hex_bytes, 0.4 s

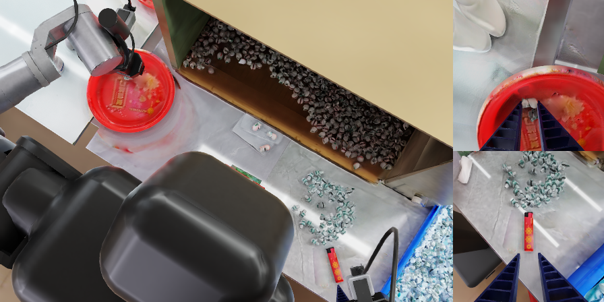R 255 1083 -91, -15 85 51, 96 0 28, 28. L -238 1122 408, 6 98 19, 95 0 -30, 23. Camera 1139, 0 98 18, 100 0 0

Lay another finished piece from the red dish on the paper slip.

800800800800800800BB779D8EA6267D28CB8B9D63
